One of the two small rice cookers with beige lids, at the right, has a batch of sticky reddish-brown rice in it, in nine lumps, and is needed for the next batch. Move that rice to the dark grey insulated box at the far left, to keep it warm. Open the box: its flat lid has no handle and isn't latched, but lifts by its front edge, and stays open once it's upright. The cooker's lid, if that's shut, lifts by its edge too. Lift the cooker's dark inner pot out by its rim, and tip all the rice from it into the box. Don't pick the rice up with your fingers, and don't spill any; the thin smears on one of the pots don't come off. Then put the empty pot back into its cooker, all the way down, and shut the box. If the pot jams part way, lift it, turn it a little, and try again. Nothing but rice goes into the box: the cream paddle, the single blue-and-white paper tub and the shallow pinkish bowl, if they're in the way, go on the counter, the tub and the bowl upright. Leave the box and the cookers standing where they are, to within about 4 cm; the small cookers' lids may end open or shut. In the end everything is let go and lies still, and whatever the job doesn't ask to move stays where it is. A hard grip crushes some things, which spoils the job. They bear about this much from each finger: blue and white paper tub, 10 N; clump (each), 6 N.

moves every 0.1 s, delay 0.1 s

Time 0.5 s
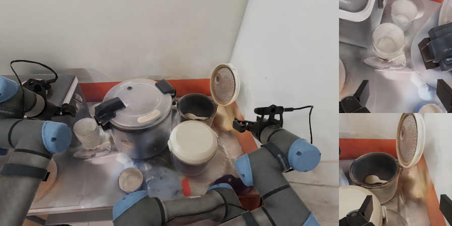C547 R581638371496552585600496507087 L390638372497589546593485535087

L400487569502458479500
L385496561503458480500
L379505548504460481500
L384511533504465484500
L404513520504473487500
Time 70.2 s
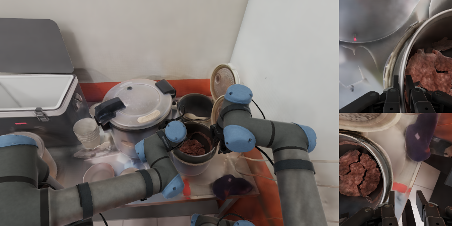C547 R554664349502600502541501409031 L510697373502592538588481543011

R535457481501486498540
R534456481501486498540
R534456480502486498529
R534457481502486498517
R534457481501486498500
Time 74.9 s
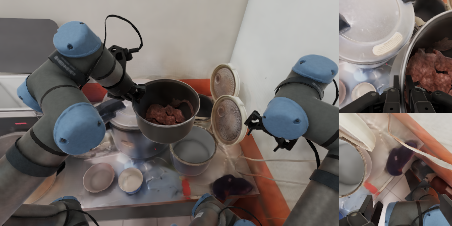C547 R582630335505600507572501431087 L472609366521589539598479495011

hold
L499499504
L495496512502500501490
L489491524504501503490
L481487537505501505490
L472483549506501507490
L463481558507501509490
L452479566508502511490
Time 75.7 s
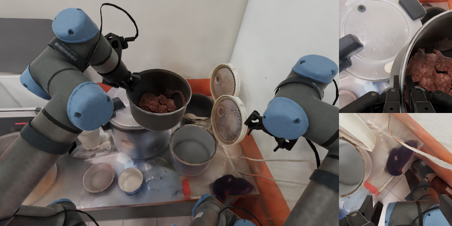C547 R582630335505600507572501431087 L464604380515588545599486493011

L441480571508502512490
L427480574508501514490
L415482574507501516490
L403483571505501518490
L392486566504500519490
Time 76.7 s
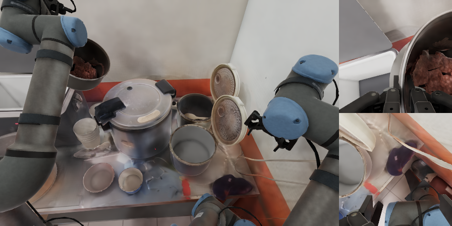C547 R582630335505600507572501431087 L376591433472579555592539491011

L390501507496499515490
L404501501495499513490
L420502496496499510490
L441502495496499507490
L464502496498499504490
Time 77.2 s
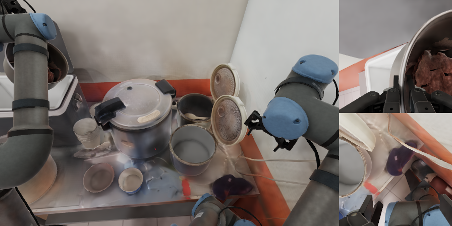C547 R582630335505600507572501431087 L330591434455575549582556489011

L484500498
L496500499
hold
hold
hold
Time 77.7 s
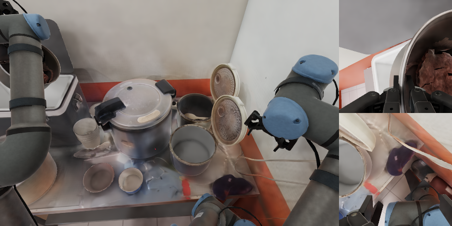C547 R582630335505600507572501431087 L324591433453574548581558488011

hold
L494502503501500505490
L489502506502500510490
L486502507502500513490
L491498503502500509490
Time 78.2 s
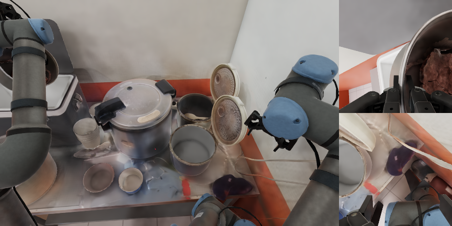C547 R582630335505600507572501431087 L321592434447570548576564489011

L491500504502500509490
L490500505502500510490
L487501506502500513490
L486500505503500514490
L486500505503500515490
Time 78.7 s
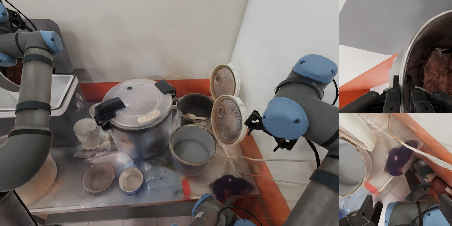C547 R582630335505600507572501431087 L315593437436559550563577491011

L488500504503500513490
L488500504503500515490
L488501504503501517490
L491500502502500513490
L493501501502500513490
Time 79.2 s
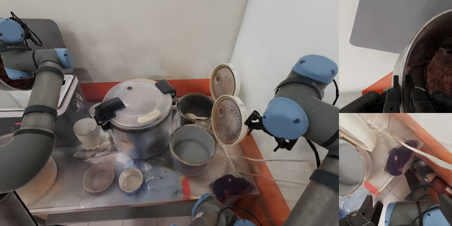C547 R582630335505600507572501431087 L309594439425541552545589494011

L493503502503500515490
L493504501503501520490
L494503500504500520490
L496502498503500519490
L497502498503500519490
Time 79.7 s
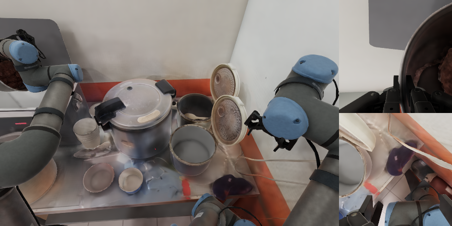C547 R582630335505600507572501431087 L306594439417515553516599498011

L498501498502500516490
L499501498502500514490
L500499498502500512490
L500499498502500512490
L501498498502500512490
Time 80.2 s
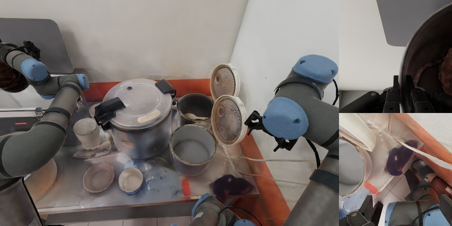C547 R582630335505600507572501431087 L305594438415495553494600501011

L501496497502500512490
L501494497502500512490
L501494497502500512490
L502493497502501512490
L503492497502501512490
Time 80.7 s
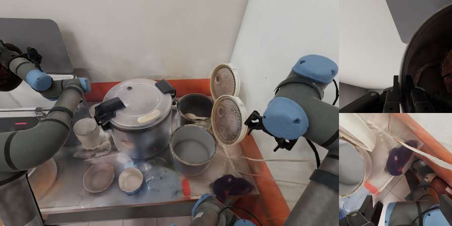C547 R582630335505600507572501431087 L305592436419475552473596503011

L503489497502500512490
L503489497502500512490
L503488497502500512490
L504488497502501512490
L504486497502500512490
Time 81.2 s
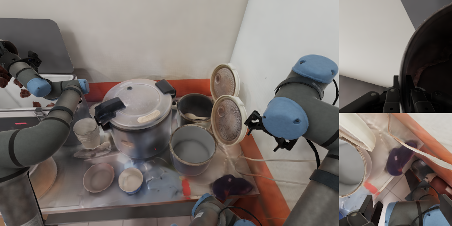C547 R582630335505600507572501431087 L306588435424460552457590506011

L504486497502500512490
L504485497502500512490
L505485497502500512490
L505485497502500513490
L505486497502500513490
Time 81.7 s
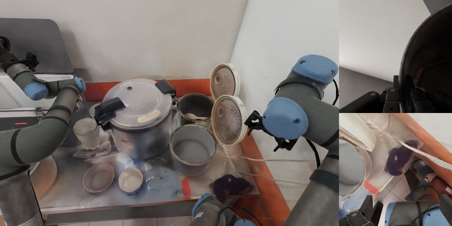C547 R582630335505600507572501431087 L308581433434445551440580508011

L503492498501500508490
L501497500
L500500501
hold
hold
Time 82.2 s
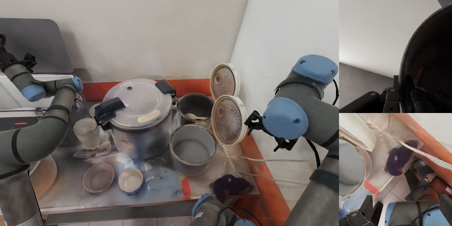C547 R582630335505600507572501431087 L309577432440437550432572509011

hold
L503503501499501492490
L505505502497501484490
L506506501497500478490
L505504499497500478490
L506505500497500478490
L506505499496500479490
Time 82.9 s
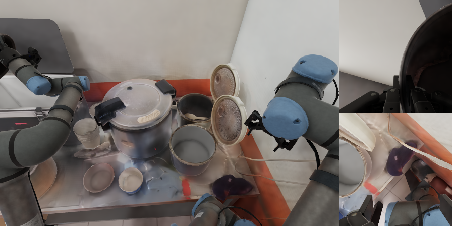C547 R582630335505600507572501431087 L311580433426457552454588506011

L506505500496500479490
L506505499497500479490
L506504499497500478490
L506505499497500478490
L506504498497500478490
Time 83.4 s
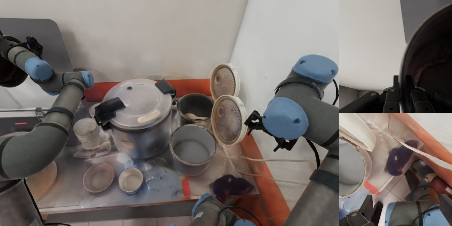C547 R582630335505600507572501431087 L314583434416488553487599501011

L507504498497500479490
L507504497496500479490
L507504497496500478490
L507503497497499478490
L506503497497499479490
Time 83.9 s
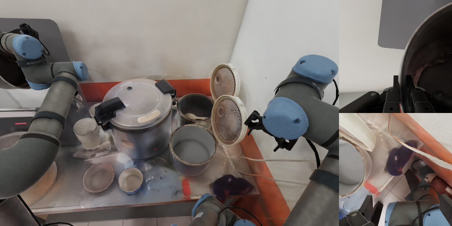C547 R582630335505600507572501431087 L317586434418521553522597495011

L503501498499500487490
L503501497499500488490
L504501498498500487490
L504501497498499486490
L503501498498500487490
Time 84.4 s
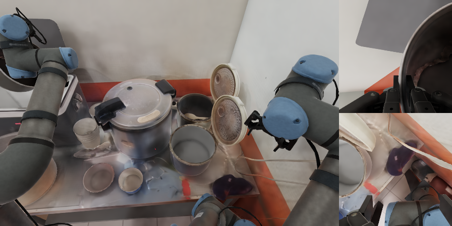C547 R582630335505600507572501431087 L319588433426542552545589493011

L503504499498500488490
L503503500498500488490
L503503500499499490490
L502502500499499491490
L502502499499500492490
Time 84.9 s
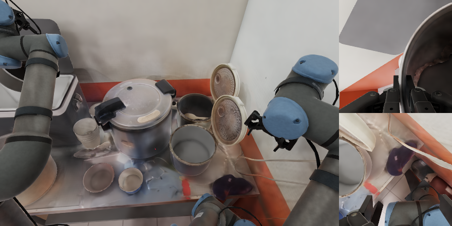C547 R582630335505600507572501431087 L321589433434555551560580491011

L502502499498500493490
L502502499498500493490
L502502500499500492490
L501502500499500493490
L502502500499500494490
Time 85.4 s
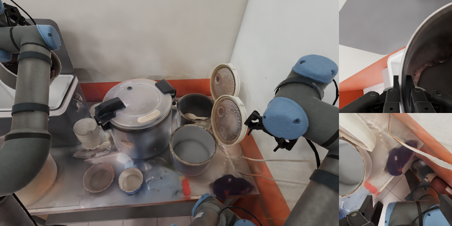C547 R582630335505600507572501431087 L322590433442565549570571489011

L502502500499499494490
L502502500499499492490
L502502500499500492490
L502502499499500492490
L501502499499500493490
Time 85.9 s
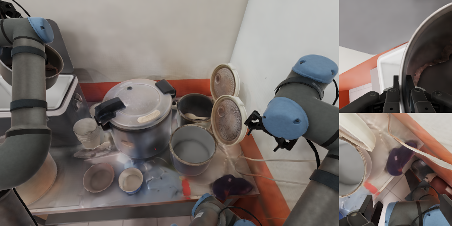C547 R582630335505600507572501431087 L323591433449571548577563489011

L500501500499499496490
hold
hold
hold
hold
